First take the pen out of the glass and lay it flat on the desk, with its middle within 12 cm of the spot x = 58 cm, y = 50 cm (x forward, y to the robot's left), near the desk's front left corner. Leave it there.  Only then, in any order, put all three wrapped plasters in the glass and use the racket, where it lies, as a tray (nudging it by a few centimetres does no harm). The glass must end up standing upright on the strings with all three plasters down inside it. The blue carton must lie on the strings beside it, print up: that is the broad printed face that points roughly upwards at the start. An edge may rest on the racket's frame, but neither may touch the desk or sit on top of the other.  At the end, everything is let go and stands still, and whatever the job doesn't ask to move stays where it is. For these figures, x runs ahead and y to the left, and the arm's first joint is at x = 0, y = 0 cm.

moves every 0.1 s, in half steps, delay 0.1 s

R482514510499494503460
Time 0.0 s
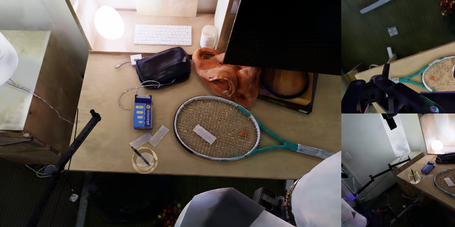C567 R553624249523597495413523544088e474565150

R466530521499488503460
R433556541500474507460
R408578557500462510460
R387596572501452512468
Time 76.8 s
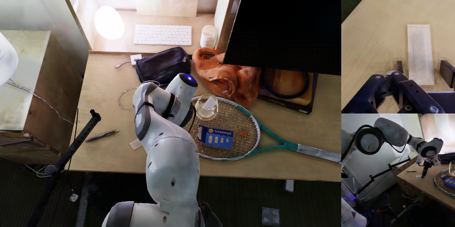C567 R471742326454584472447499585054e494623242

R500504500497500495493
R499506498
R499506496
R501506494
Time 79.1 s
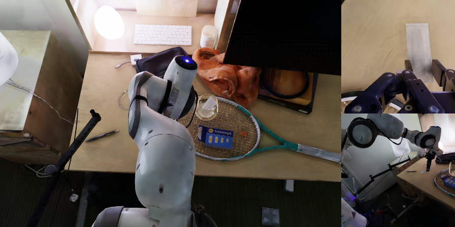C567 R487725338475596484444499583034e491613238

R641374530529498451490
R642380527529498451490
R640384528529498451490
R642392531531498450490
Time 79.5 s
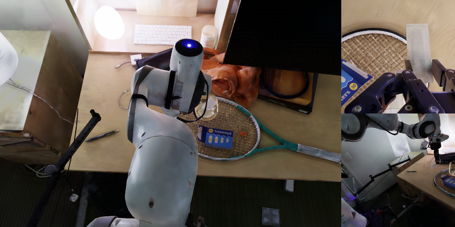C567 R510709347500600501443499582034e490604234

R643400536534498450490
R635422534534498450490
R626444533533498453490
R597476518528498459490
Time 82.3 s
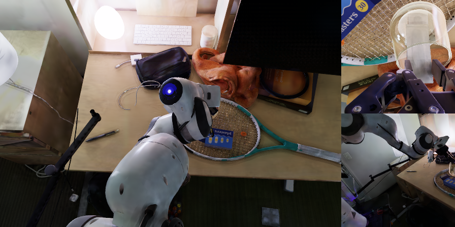C567 R535714354543584533440499580034e481604235

R501502504
R502502503
R503502505
R503502505
R505502504
R505502504
R503502505
R502502503
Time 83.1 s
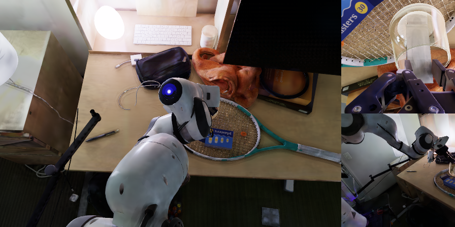C567 R535714354542584533440499580034e481604235

R501502504
R501502504
R501500504499500498514
R502502503499500498508
R501502502499500498508
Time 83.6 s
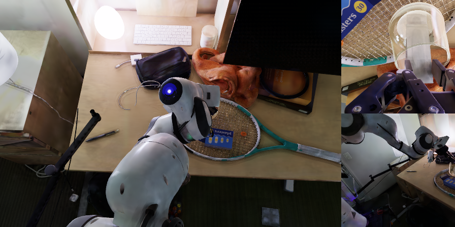C567 R535714354542584533439499580041e481604235

hold
R499480496
R497458495
R490426490
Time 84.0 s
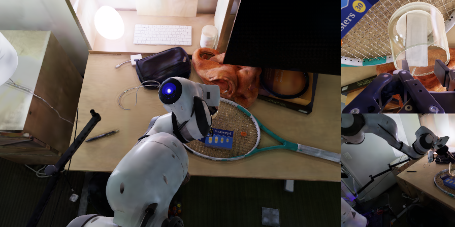C567 R535713355543584533440499580042e481604235

R485398481
R476380472
R471374464
R469396458
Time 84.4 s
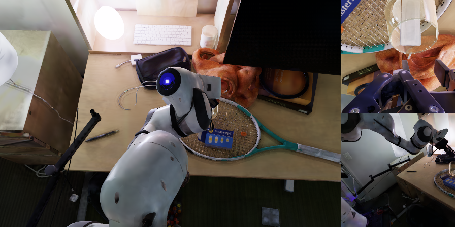C567 R534699357544583534440499580042e481598231

R472418456
R479454459
R485480464
R490494468
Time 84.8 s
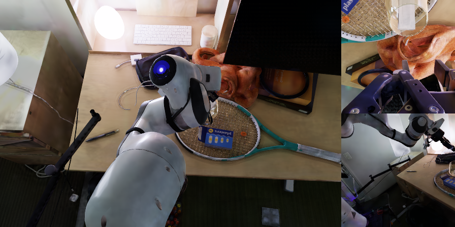C567 R532689355544583534441499580042e480592227

R491500472
R492498474
R491496477
R491494480
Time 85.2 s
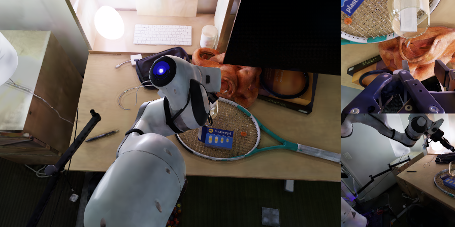C567 R532689353543584533440500580042e480591226

R494492485
R498494489
R501498494
R503500501
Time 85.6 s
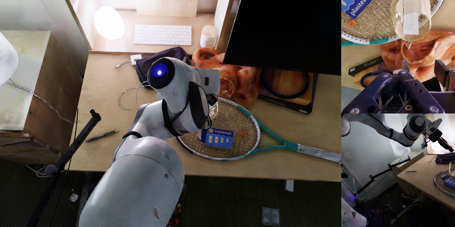C567 R531688351543584532440500580042e480589224

R503502505
R502502506
R500502507
R500502507
R500502507
R500502507
R502502506
R502502506
R502502506
R502502506
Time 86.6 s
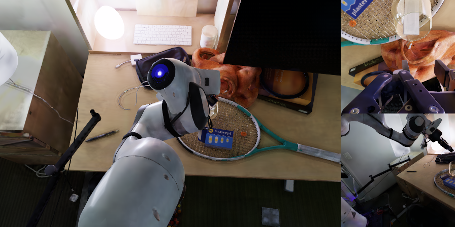C567 R531688351543584533439500580042e480589224

R503502505
R503502505
R503500505
R502498503
R501498504
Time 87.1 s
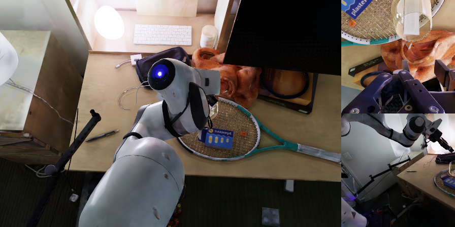C567 R531689351543584533439500579042e479589224

hold
hold
hold
hold
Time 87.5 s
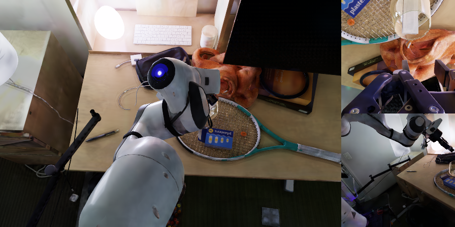C567 R531688351543584533439500579042e479590224

hold
hold
hold
hold
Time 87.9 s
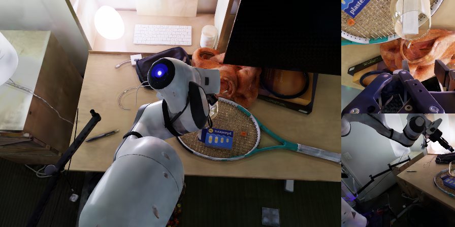C567 R531688351543584533439500579042e479590224

hold
hold
hold
hold
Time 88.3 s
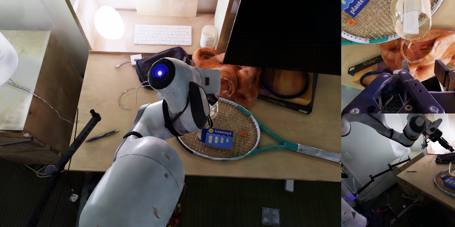C567 R531688351543584533439500579042e479590224

hold
hold
hold
hold
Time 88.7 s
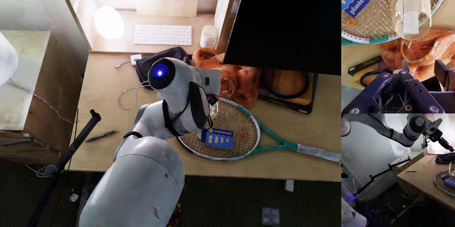C567 R531688351543584533439500579042e480590224

done
